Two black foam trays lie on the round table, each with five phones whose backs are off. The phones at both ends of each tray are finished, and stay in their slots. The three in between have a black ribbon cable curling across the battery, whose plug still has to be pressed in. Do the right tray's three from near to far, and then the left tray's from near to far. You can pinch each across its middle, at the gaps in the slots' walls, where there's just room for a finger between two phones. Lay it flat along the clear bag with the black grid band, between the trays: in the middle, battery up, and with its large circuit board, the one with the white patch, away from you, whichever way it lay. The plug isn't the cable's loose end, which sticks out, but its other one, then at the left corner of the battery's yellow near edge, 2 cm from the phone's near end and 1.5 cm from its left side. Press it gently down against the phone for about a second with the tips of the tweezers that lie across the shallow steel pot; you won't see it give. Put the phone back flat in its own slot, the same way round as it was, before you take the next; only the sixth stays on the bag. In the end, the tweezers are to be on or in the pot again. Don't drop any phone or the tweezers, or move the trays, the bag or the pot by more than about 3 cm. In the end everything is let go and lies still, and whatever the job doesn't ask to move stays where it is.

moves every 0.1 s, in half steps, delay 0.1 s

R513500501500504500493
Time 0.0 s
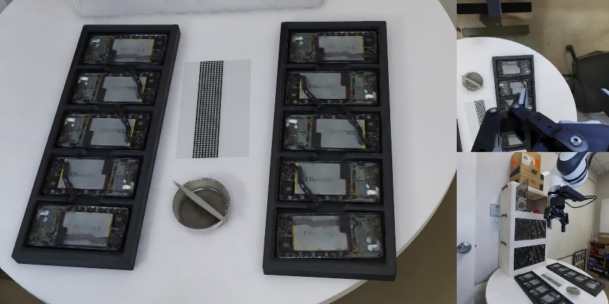C557 R398609359486598485402488515088e440514257

R525500503502510500493
R554500504502522498494
R581500506503532495500
R583496504503532495500
R591494502505534495500
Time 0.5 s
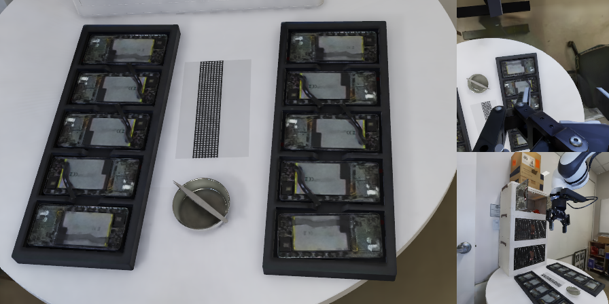C557 R404610361485598486404488524081e441514257

R594494500507536492500
R596496499507538492500
R600506498506540490500
R600516498504540491500
R600524498504540491500
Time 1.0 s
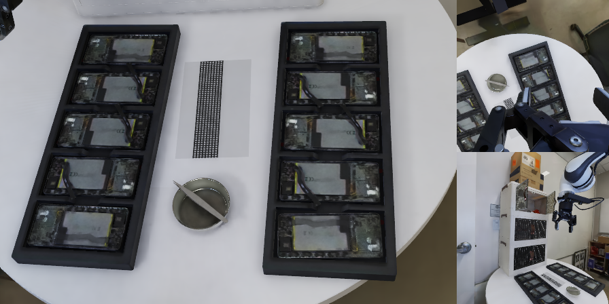C557 R421611363484598491411490544081e442514253

R573518496503530493500
R569528497503528493500
R567538497503528493500
R575548498502530491500
R565542498503526493500
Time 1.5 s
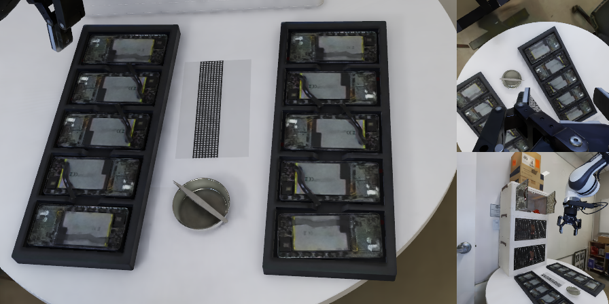C557 R434616364486599495420492560081e442514252

R566550500501526494500
R566556502501526494500
R571566505501528494500
R560556503499524494500
R561558505499524494500
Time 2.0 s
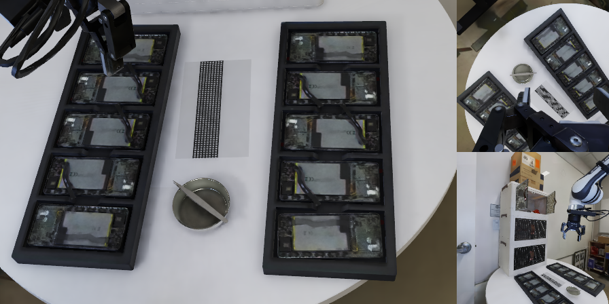C557 R446626364488599498430493571081e443514255

R563560506499524494500
R571566507499528494500
R560556503499522494500
R562558503499524494500
R562560505499526494500
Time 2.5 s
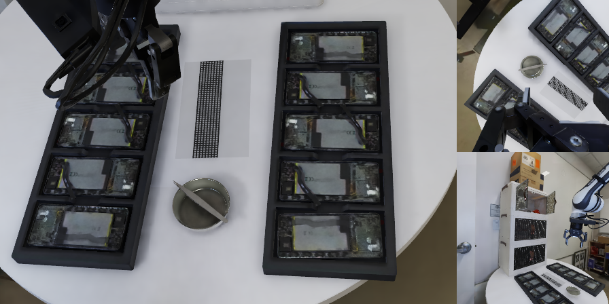C557 R457637365489599500441494580081e446514262

R569566505499528494500
R561556505499522494500
R562560505497522495500
R565562506497524495500
R569566507499528494500
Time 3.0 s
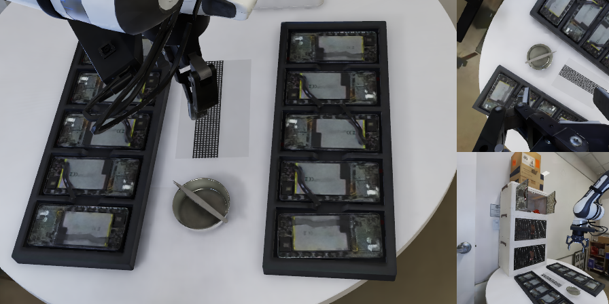C557 R467648366492600501453495588081e449516270

R561556507499524494500
R561558509497524495500
R564560510497524495500
R571566515497526495500
R563556515497522495500
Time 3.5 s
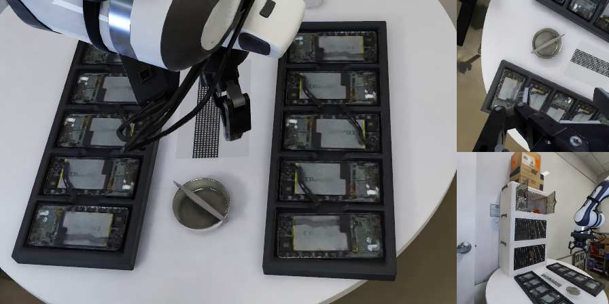C557 R478659366494600501466497594081e453519279

R567560516497524495500
R569562517497524495500
R574568518497528497500
R563558517497522497500
R565562516497524497500
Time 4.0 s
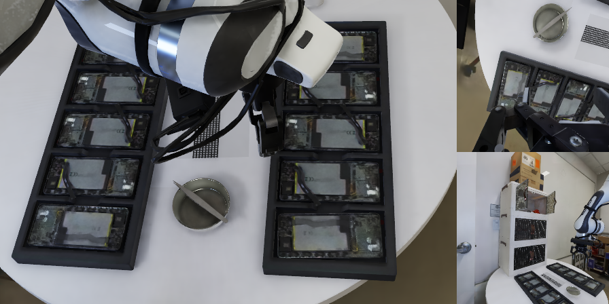C557 R489670366497600501480499598081e458523289

R566564518497526497500
R570570519497528497500
R560560520498524498500
R558566520498522498500
R558572520498522498500
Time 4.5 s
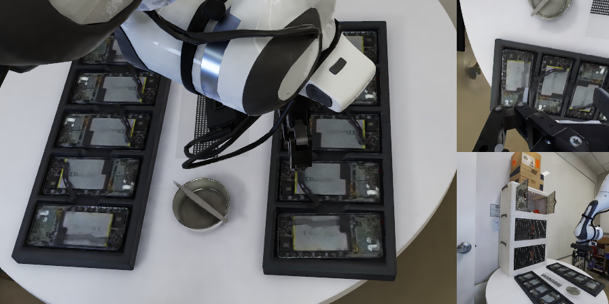C557 R500681367499600499493501600081e463530299

R560582520500524498500
R551570517500520498500
R542572515500518498500
R534568515500514500500
R528562516500512500500
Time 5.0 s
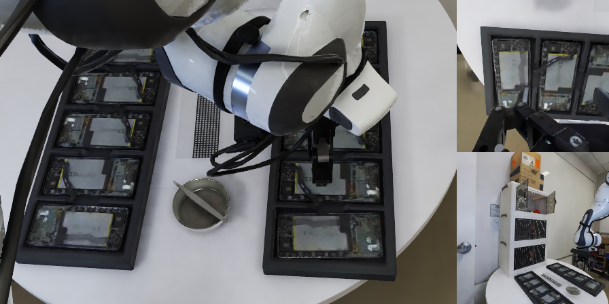C557 R508693368501600498504502600081e468539307

R524554515500510500500
R518548515500508500500
R512540516500508502500
R507534515502506502500
R505530513502506502500
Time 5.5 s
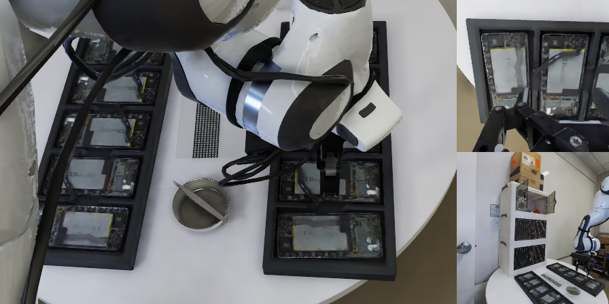C557 R511702368501600497507503600081e471546313

R505526513
R503520512
R503520512
R503520512
R503518512
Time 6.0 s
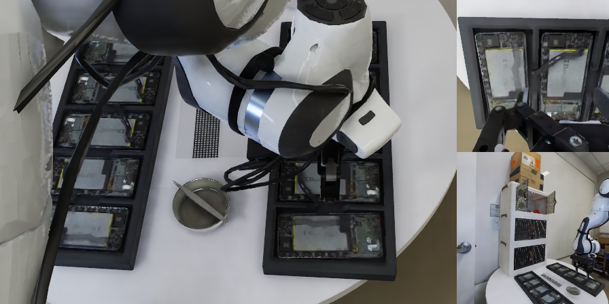C557 R511705368502600497508503600081e472548315

R503514512
R503510512
R503506512
R502504510
R502504508
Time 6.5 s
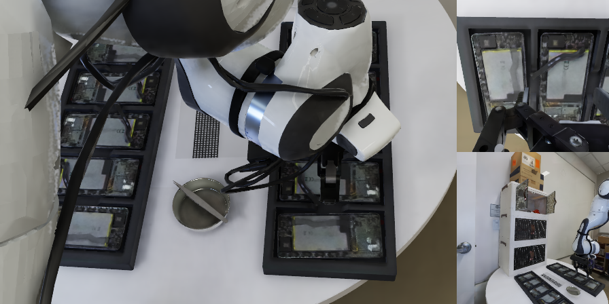C557 R511707369501600498508502600081e473550315

R501504506
hold
hold
hold
hold
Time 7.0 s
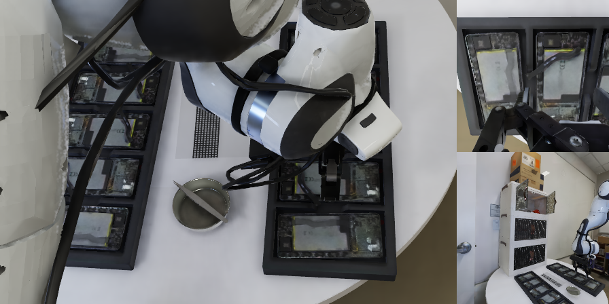C557 R511707370501600498510502600081e473551316

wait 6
R500510502
R503520505
R504528507
R504528509
R504528507
R503526505
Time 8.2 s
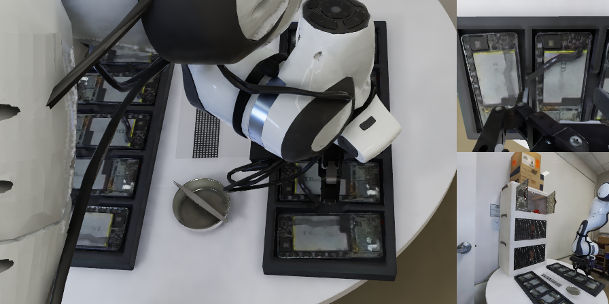C557 R511710370500600498509502600081e474553317

R503526505
R503526503
R503524503
R503518503
R505512505
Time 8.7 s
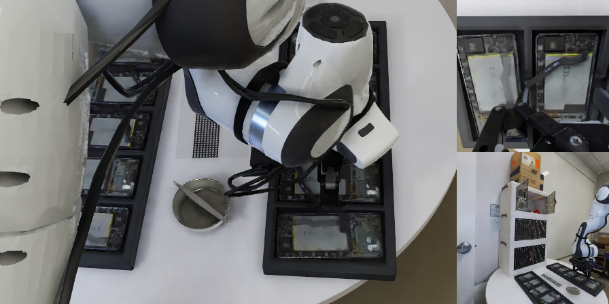C557 R511714370500600497510503599081e475556318

R505506505
R505504505
R505502505
R503502503
R503504503
hold
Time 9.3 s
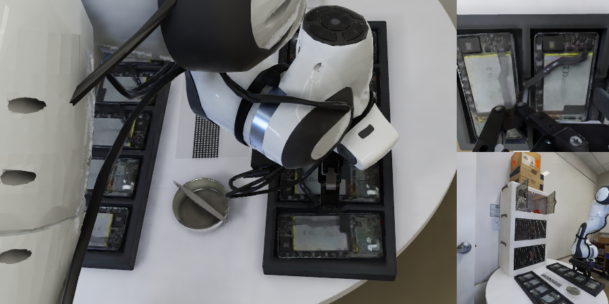C557 R511715371500600498510502599081e475557319

hold
hold
hold
hold
hold
R500498498500500500467
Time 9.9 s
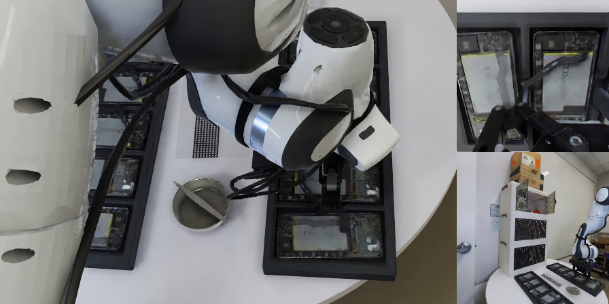C557 R512715371501600498509502600081e475557319

R500498498500500500467
R500498498500500500469
R500498498500500500478
R500498498500500500478
R500498498500500500478
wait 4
R500484498
R500468498
R496440501500498500490
R494414501500494500490
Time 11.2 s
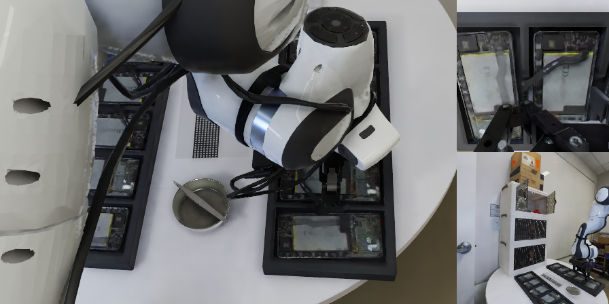C557 R512714371501600499509501600071e475556318

R481416506498484500490
R468424511496474501490
R451446519494460501490
R440466526494450499490
R435482531494446499490
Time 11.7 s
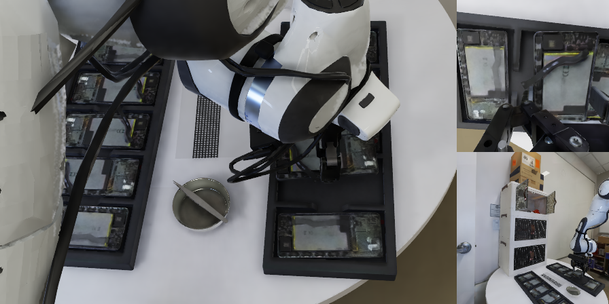C557 R509704377501600501496499600071e472550316

R434488535494444499490
R439490538494442499490
R444490545494442499490
R449490548493442497490
R450494550493442497490
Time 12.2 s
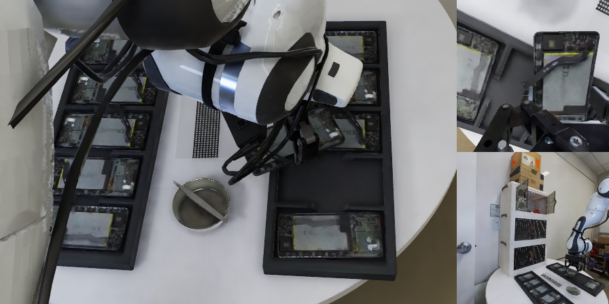C557 R497703384500600501462499592071e469550316

R450498550493442497490
R448502553493442497490
R450504552493442497490
R453506554495442497490
R453506554495442497490
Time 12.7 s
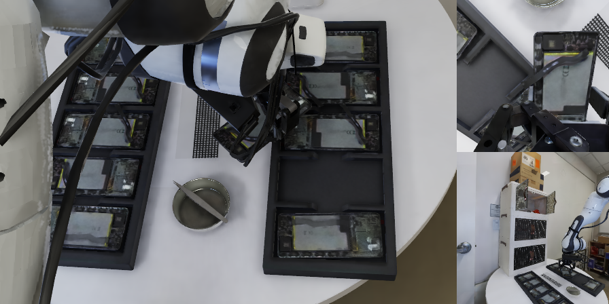C557 R486702393500600502432499573071e467551318

R453506554495440495490
R453506554495440495490
R451506554495442495490
R451506556495442495490
R451508556495442495490
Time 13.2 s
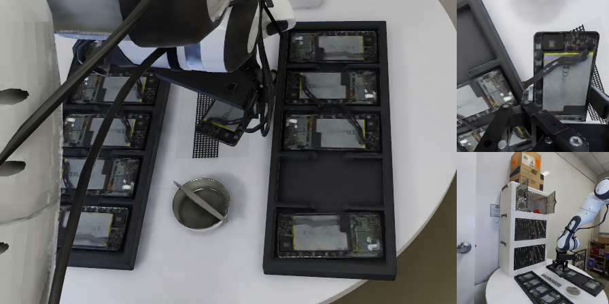C557 R476701402500600503410499544071e466554321

R456514553495444495490
R458522550494448493490
R470540541494458493490
R478554531494468493490
R489554523494476493490
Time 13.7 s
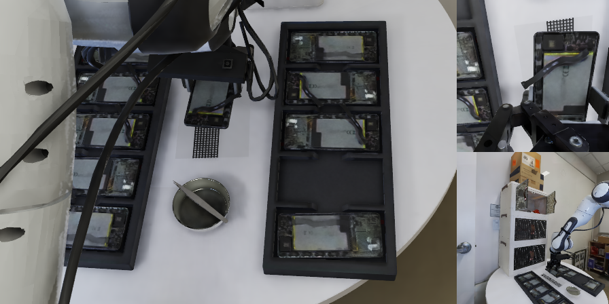C557 R467703410499600503401499514071e465560324

R495552515494484493490
R501546512495490495490
R503538512497494495490
R504530509497496495490
R504526509496496493490
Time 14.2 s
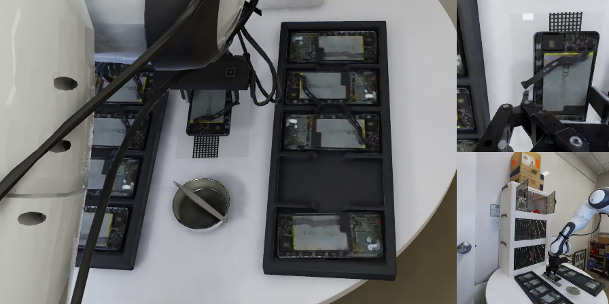C557 R465711412499600502400499507071e465567327

R504524507496496493490
R504524507496496493490
R504520507496496493490
R504518507498496492490
R506516507498496492490
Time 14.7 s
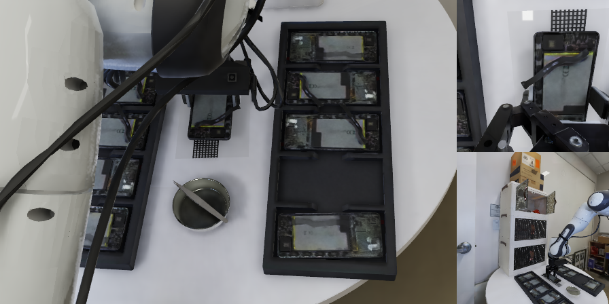C557 R465715412498600501400498507071e465569328

R505514505498498492490
R506510507498498492490
R506508507498498492490
R506506507498498492490
R506506507498498492490
R505506505498498492490
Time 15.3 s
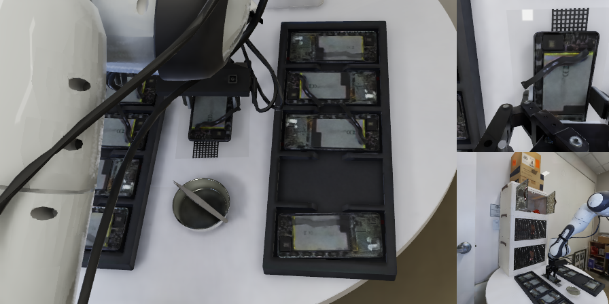C557 R465716412498600501400498507071e465571329

R505506503498498492490
R502506502499500494490
hold
hold
hold
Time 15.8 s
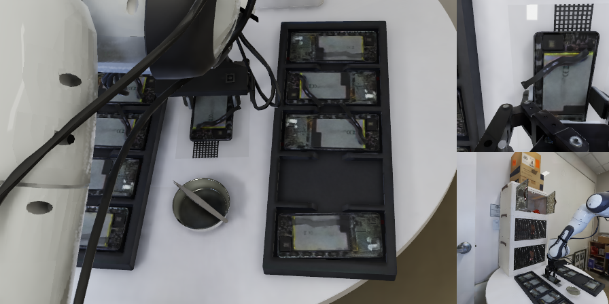C557 R465717413502600501400502505071e464571329

R503498497
R502498498
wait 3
R500502500
R500506502
R500508500
R500510500
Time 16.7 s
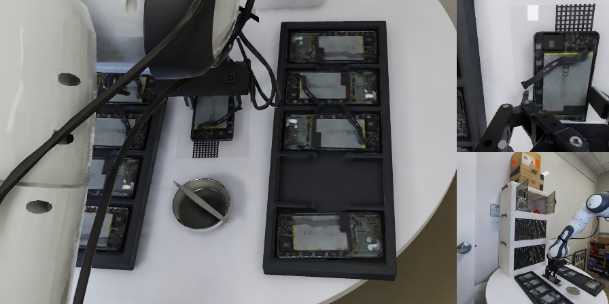C557 R466717413502600501400502506071e464572329

R498508500
R500506500
R500504502500500500514
R500504502500500500511
R500504502500500500511
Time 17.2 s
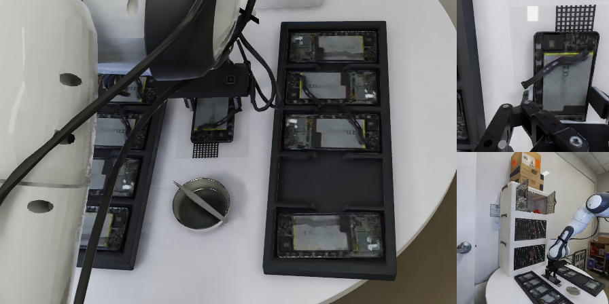C557 R466718413502600500400502506074e464572330

R500504502
R498506500
R498506498
R498504498
hold
